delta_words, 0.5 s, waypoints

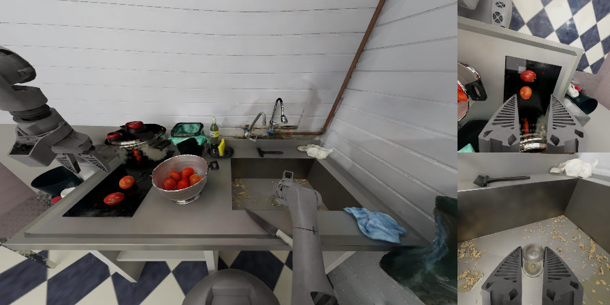R 321 606 536, 27 69 67, 93 -1 -37, 57. L -512 322 372, -18 95 25, -97 -13 -20, 84. Base. Camera 514, 1 54 84, 100 -1 0

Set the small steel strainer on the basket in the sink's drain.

R down 69 near 3 tipnear 8 tipleft 4 close 6 L right 0 open 1 B500500500
